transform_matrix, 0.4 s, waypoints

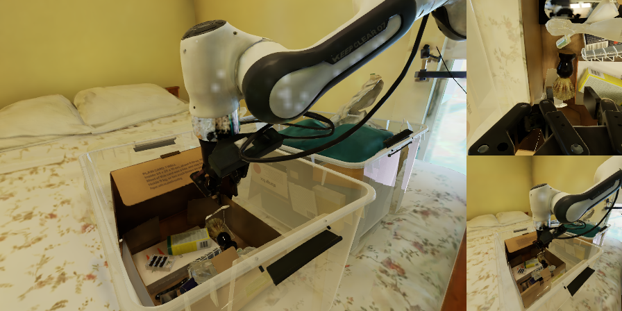R 551 438 108, 12 -18 -98, 12 98 -17, 41. Camera 164 747 422, 69 -60 -40, -66 -75 -2
matrix: -0.986 0.116 0.120 0.551 0.093 0.978 -0.185 0.438 -0.139 -0.171 -0.975 0.108; gripper: 0.041

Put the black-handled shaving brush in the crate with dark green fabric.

matrix: -0.982 0.134 0.133 0.573 0.105 0.973 -0.207 0.432 -0.157 -0.190 -0.969 -0.010; gripper: 0.040
